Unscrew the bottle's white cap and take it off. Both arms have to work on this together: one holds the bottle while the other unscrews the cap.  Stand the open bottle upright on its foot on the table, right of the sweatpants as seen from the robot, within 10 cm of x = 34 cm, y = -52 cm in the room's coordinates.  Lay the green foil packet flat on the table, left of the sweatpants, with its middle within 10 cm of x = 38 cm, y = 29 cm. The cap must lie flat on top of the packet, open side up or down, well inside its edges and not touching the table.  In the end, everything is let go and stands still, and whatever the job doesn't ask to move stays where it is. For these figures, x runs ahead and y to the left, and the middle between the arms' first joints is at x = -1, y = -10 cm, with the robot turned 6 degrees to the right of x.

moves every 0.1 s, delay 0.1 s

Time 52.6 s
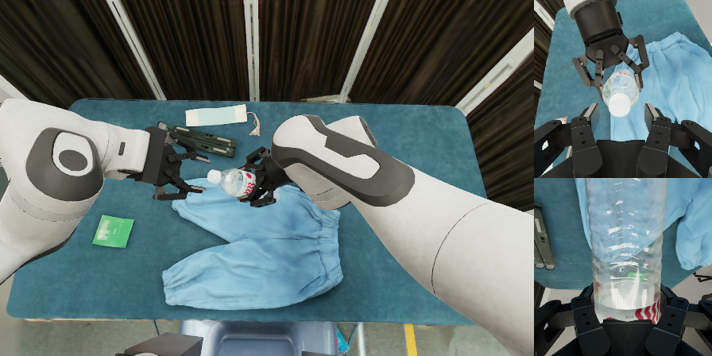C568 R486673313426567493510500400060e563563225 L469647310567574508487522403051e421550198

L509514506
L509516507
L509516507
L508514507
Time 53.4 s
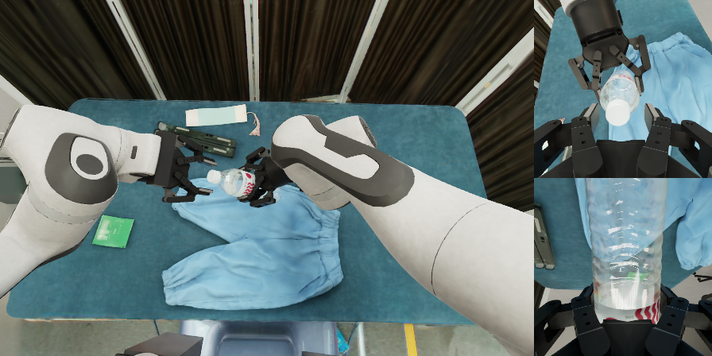C568 R486673313426567493510500400060e563563225 L472651310567574508488521403051e422550200

L503505507
L502502507
L501499505
L500498503
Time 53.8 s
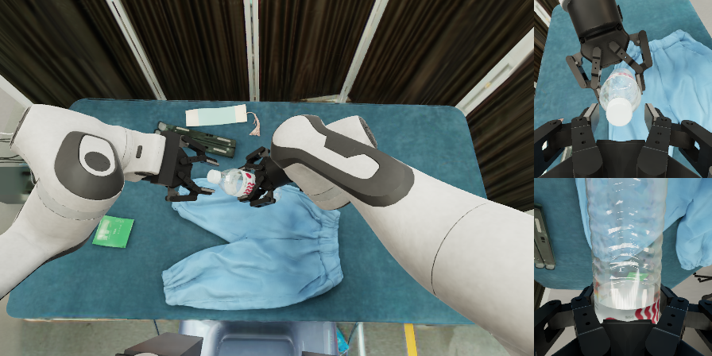C568 R486673313426567493510500400060e563563225 L473653312566575507487520403051e423550202

L500497500
L500498498
L500498497
L500499497
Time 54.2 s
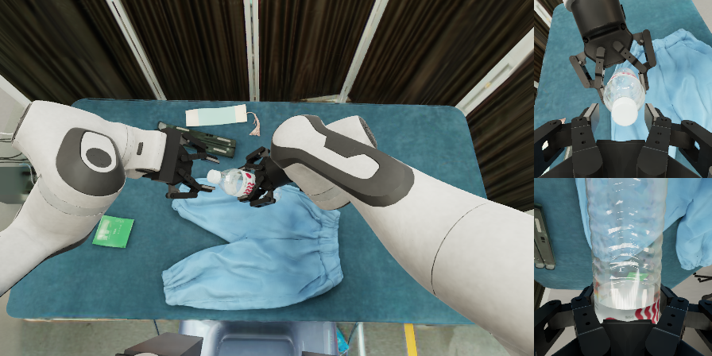C568 R486673313426567493510500400060e563563225 L473652313566575507487521403051e423550203

L500499497
L500499497
L500499497
L500499497
L500499497
L500499497
L499499498
L499499498
L499499498
L499499498
L499499498
L499499498
L499499498500500500460
L499499498500500500460
L499499499500500500460
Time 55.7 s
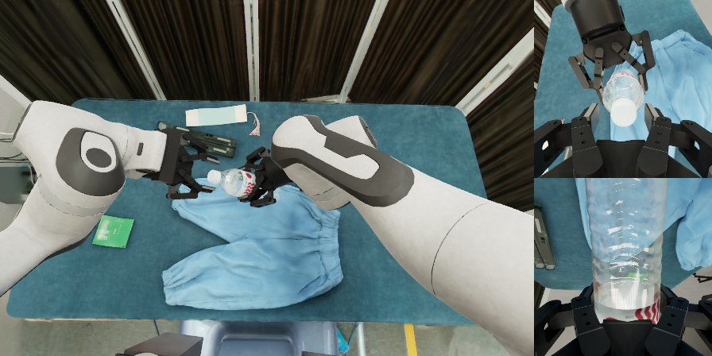C568 R486673313426567493510500400060e563563225 L473652312566575507486521403043e423550203

L499499499500500500465
L499499500500500500473
L499499500500500500473
L499499500500500500473
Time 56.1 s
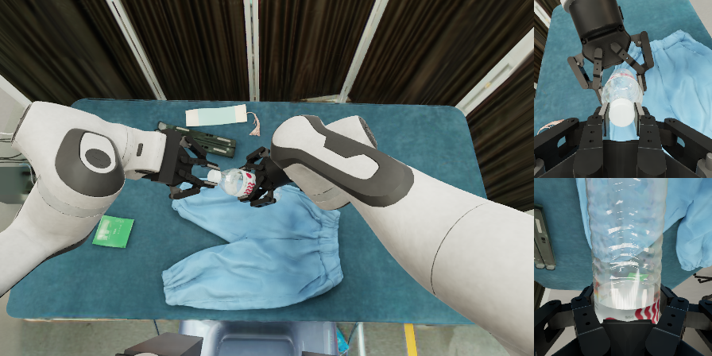C568 R486673313426567493510500400060e562563225 L473652312566574506486520403027e423550203

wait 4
L499499500485482499490
L499499500469465497490
L499499500456451496490
L499498501452446495490
L500498501464459497490
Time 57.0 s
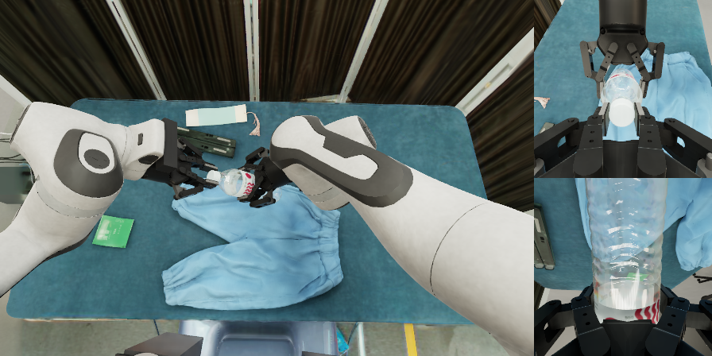C568 R485673313426567493510500401060e562563225 L473652312566574506511498401027e423550203

L500498501463457496490
L500499501459453496490
L500499501452446495490
L501498501451445495490
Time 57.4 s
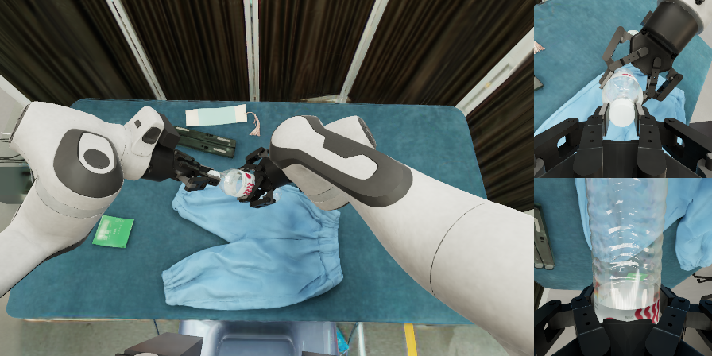C568 R485673313426567493510500401060e562563225 L473652312566575507558455431027e424550202

L501499501464459496490
L502501501462458496490
R499498500 L503502501458454495490
R499498500 L504503501452446494490
